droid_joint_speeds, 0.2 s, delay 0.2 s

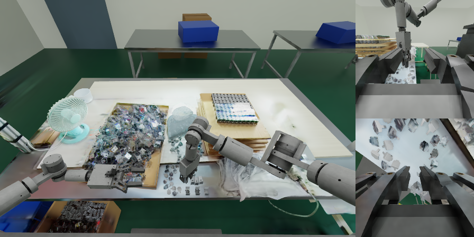R joints 149 -94 -136 -61 41 100 20, 455 -57 61, 1 0 -100, 68 -73 1, 20. L joints 86 75 -74 -77 -122 64 108, 392 154 210, -1 -100 -1, -100 1 0, 46. Torso joints 11. Base. Camera 105 2 851, 71 0 -71, 0 -100 1

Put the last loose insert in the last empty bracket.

[0.08, 0.03, 0.02, 0.12, 0.02, -0.04, -0.79, 0.66, 0.00, 0.00, 0.00, 0.00, 0.00, 0.00, 0.00, 0.37, 0.000, 0.000, 0.000, 0.00]
